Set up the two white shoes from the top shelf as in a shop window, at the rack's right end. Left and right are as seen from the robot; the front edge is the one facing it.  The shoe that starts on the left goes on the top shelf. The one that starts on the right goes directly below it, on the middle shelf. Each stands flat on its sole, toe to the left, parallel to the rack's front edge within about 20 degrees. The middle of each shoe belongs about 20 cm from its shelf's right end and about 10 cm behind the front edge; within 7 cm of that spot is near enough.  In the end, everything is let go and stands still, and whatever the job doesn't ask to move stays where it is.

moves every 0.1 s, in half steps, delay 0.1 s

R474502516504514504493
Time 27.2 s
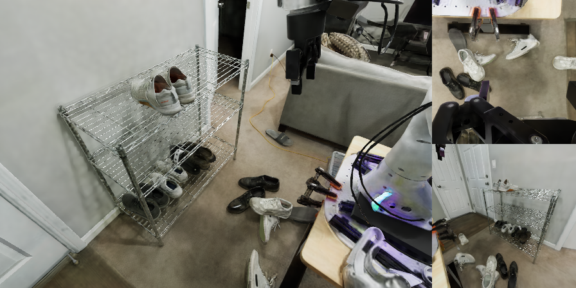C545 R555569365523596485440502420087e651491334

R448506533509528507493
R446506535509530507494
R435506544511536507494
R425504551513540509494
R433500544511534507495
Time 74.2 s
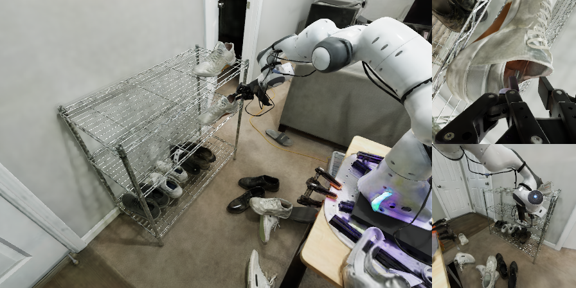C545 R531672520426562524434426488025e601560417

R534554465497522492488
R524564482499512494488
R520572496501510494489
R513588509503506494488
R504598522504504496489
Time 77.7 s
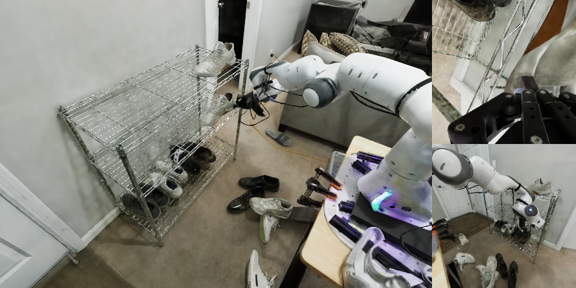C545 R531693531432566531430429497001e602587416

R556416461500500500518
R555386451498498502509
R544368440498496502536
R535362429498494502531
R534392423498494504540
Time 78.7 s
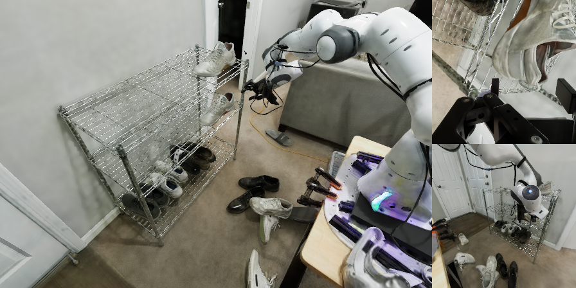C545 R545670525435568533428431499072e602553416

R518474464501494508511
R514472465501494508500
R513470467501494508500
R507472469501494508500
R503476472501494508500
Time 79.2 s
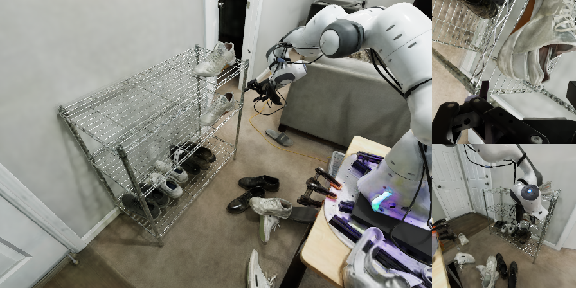C545 R549669522434568532428431500087e604549416

R499478474503494506500
R498480476503494506500
R496482476503494506500
R496482478501496506500
R500484480501496506500
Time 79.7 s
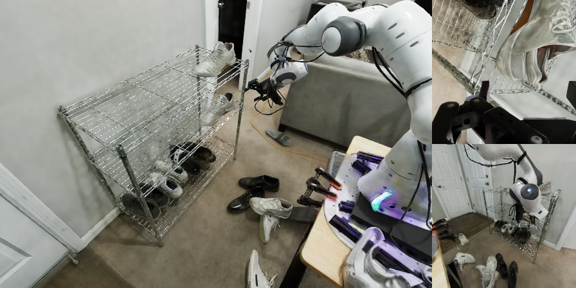C545 R549668521433568532428430499087e604547415

R501488486
R503494490
R502500496
hold
R498504502
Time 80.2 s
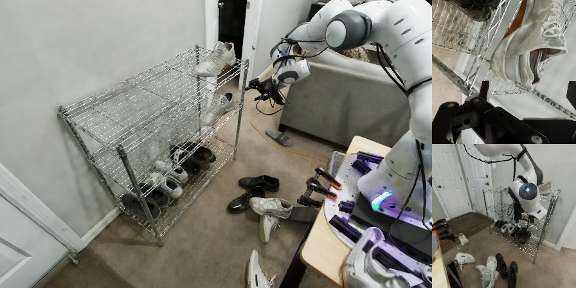C545 R549665519431566531430428497087e606544415

R498504502
R500504504
R500504504
R500504504
R500504504
R500504504
R500504504
R500504504
R500504504
R500504504
R500504504
R500504504
R500502504
R500502504
R500502504
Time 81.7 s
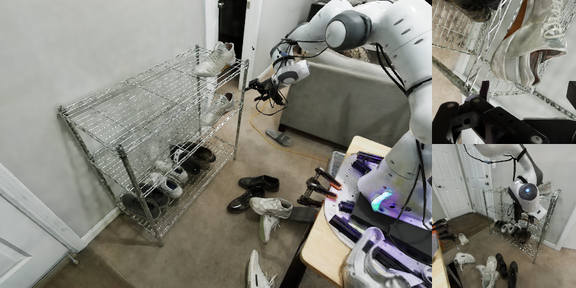C545 R549666519431566531430428497087e606544415

hold
hold
hold
hold
hold
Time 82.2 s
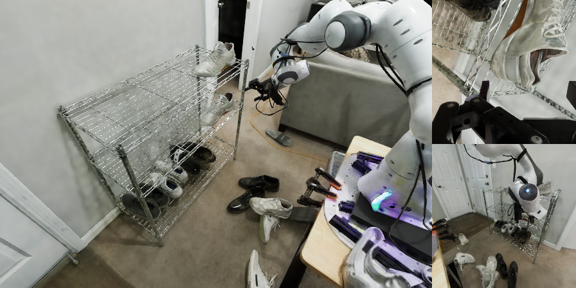C545 R549666519431566531430428497087e605545415

done
